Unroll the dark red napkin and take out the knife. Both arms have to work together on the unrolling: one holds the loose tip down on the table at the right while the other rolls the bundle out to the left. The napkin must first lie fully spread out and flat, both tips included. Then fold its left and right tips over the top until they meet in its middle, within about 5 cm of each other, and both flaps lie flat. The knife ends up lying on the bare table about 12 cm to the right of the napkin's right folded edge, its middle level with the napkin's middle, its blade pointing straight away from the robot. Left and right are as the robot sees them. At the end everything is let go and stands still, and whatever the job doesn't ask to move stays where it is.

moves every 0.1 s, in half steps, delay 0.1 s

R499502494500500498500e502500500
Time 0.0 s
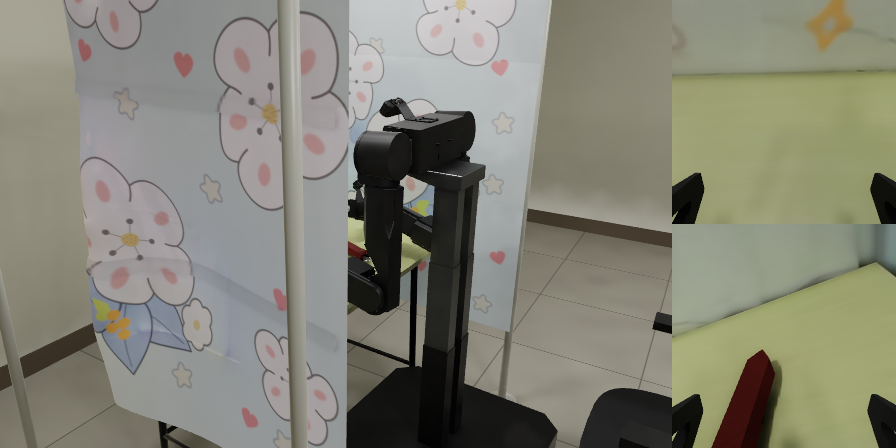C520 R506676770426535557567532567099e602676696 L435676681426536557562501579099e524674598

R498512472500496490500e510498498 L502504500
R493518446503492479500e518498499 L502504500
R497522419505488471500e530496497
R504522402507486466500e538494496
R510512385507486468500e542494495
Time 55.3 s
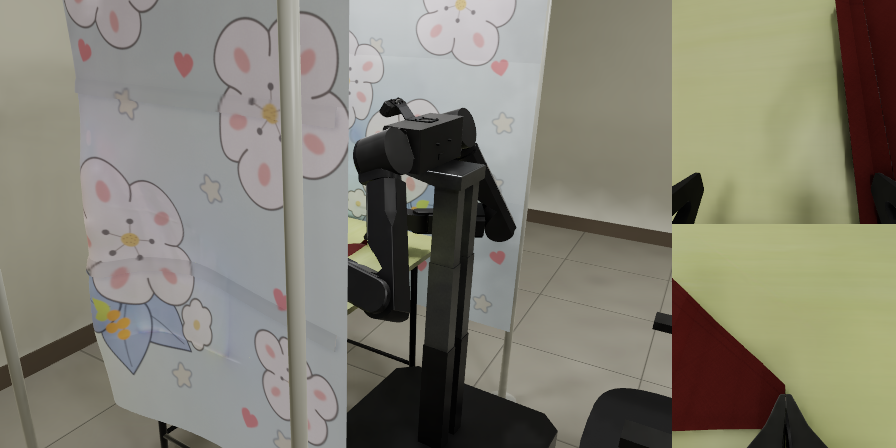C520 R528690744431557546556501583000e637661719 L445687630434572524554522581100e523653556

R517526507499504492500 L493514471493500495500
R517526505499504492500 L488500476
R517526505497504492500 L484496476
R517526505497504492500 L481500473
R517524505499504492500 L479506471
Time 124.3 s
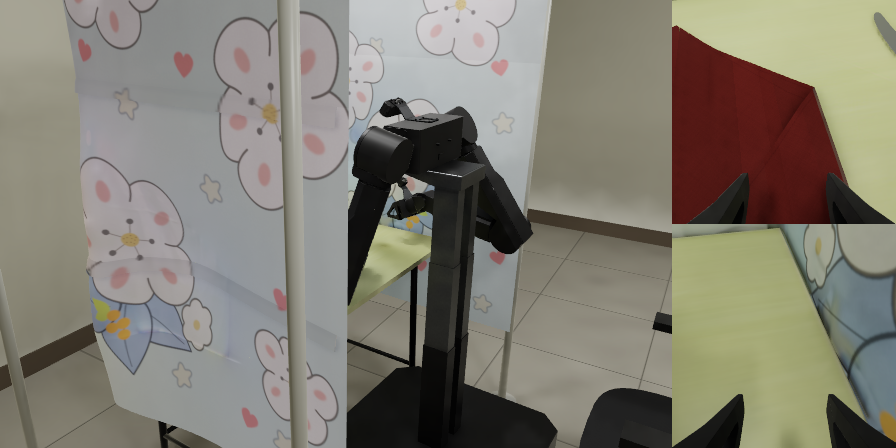C520 R555674763443550566575499566049e644659686 L487680711445560559574503567045e493668614

L469486444
L474494450
L477466455
L476442453
L481448469506500499500
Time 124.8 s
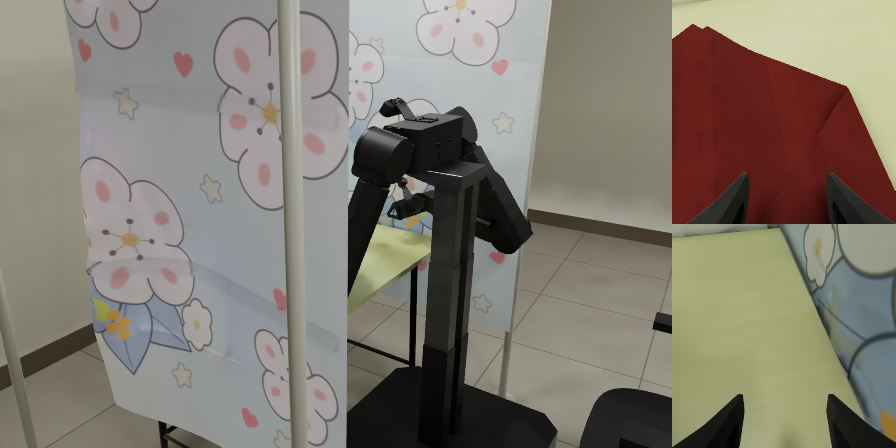C520 R555674763443550566575499566049e644659686 L480676699445561557573502568045e489665605

L492468491508500501500
L507488503
L507490503
L507488505
L505488505
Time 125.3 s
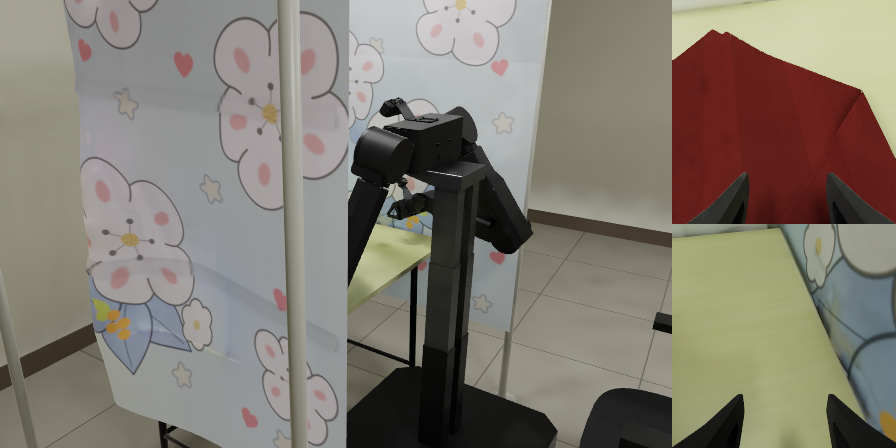C520 R555674763443550566575499566049e644659686 L478674697445560558573502568045e487663601

L505490503
L505494503
L502496502
hold
hold
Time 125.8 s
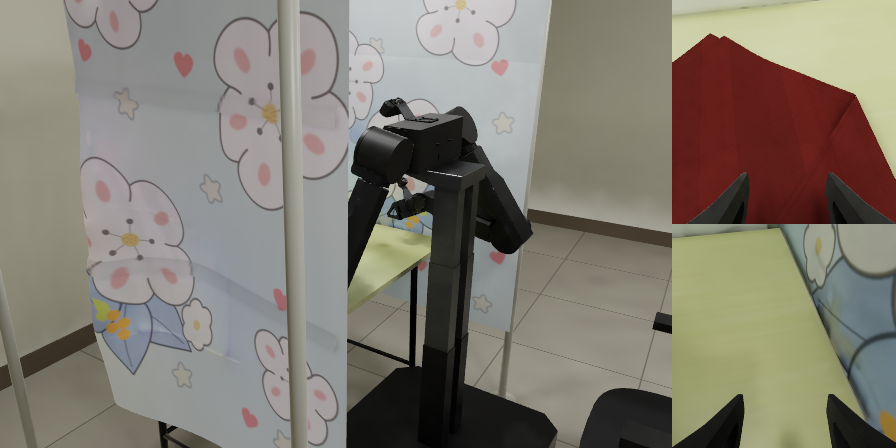C520 R555674763443550566575499566049e644659686 L479673697445560559573500568046e487664601

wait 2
L498500500e500500500
L491504497498500500500e503500495
L481508493496498499500e508502489
L468514487494496499500e513504480
L460526478493494497500e522506472
L452538469491494495500e529506465
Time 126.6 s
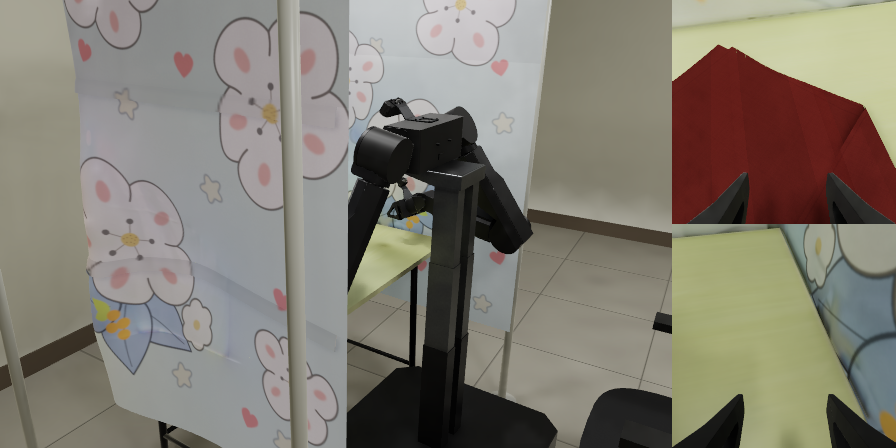C520 R555674763443550566575499566049e644659686 L473671697445559559573501568046e489664599

L441542459487492496500e534506460
L433544448487490494500e536506458
L429550438489488492500e539504453
L427552427489488494500e543502451
L425554415489488492500e548500448
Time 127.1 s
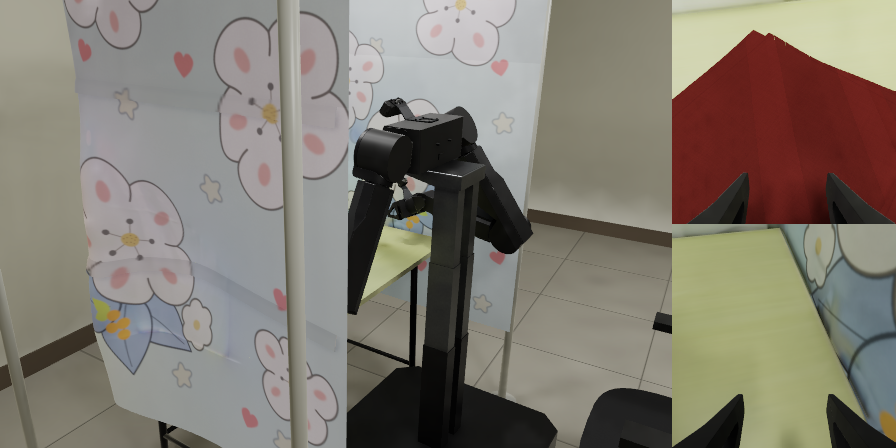C520 R555674763443550566575499566049e644659686 L458678688444564553570503571046e498665589

L428552404488488490500e550498447
L428550392491488491500e552496447
L432546381493488493500e554492445
L439546370492486491500e556490446
L444540365495488493500e555488449
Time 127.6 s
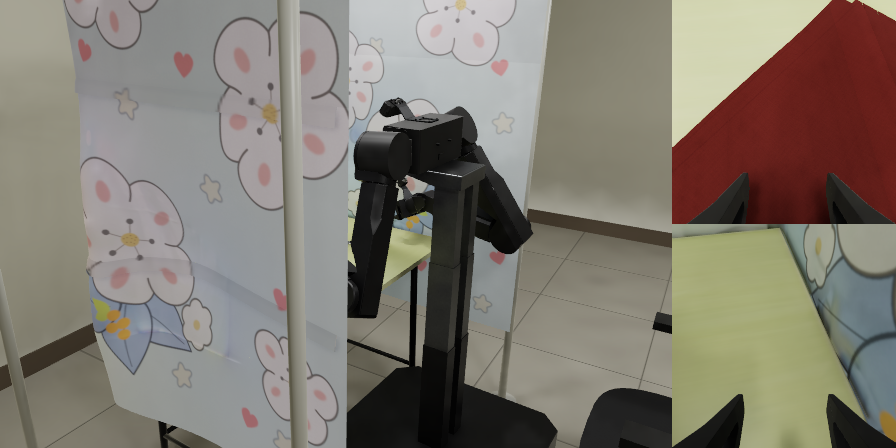C520 R555674763443550566575499566049e644659686 L440686662445569548566501575046e512664577

L449530360495488495500e555484451
L459526357495488495500e553482453
L467518357497488496500e552480455
L473512360498488498500e548480458
L481506367498490500500e544478460
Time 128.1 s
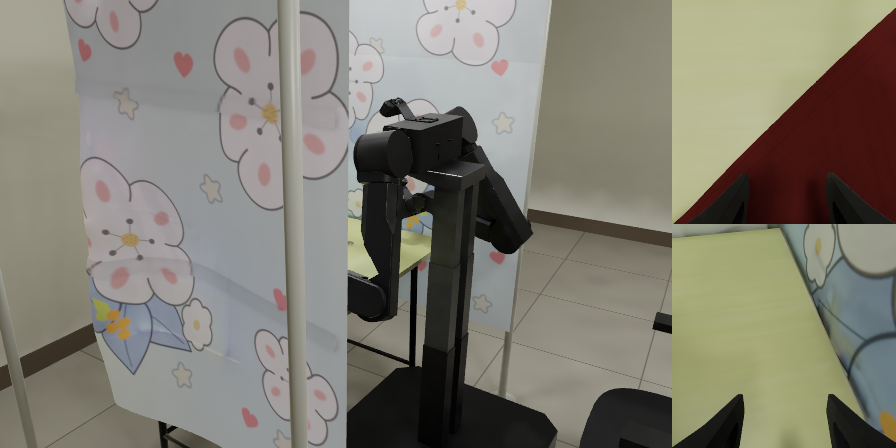C520 R555674763443550566575499566049e644659686 L432687635443569545562499579046e523662569

L487500379498492500500e539480465
L490498390498492500500e534480470
L495496406498494502500e528482475
L499498419e523484478
L500500437498496498500e518486483
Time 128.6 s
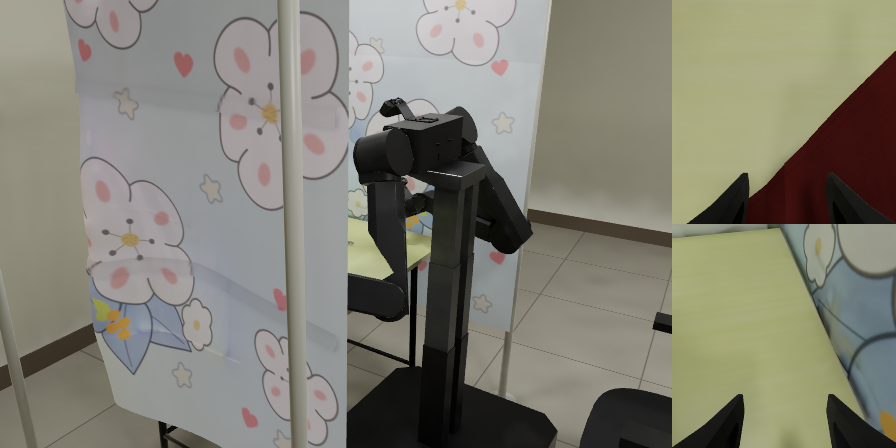C520 R555674763443550566575499566049e644659686 L431684613439566545559500581046e531659563

L497502458e508490487
L500508478e504492489
L502510486
L502510488
L502510488
L502510488
L502510488
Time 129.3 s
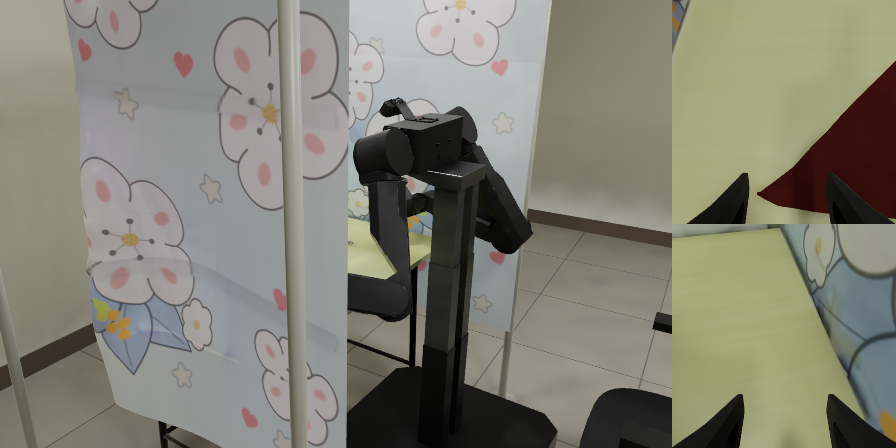C520 R555674763443550566575499566049e644659686 L430683609438566544558500581046e533658562

L501508492
L501504496
hold
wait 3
L494520499500498500505
L489534496500498502505
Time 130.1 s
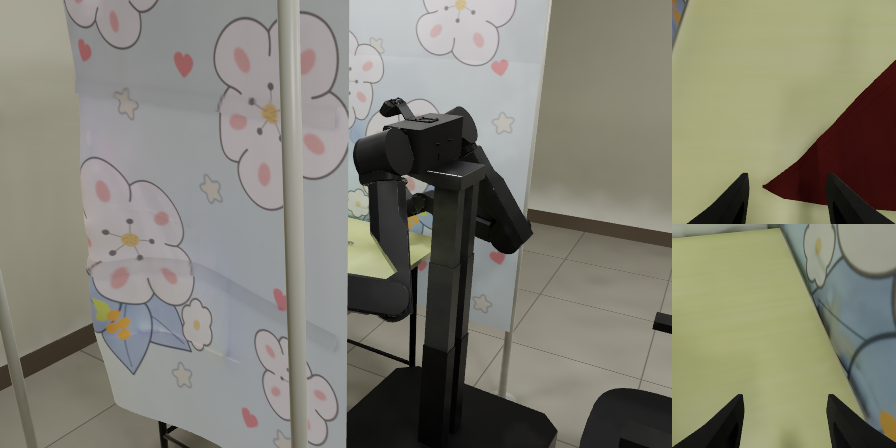C520 R555674763443550566575499566049e644659686 L430684608438566543558500582047e533657561

L489542496
L494528503
L497522507
L499520508
L500522510
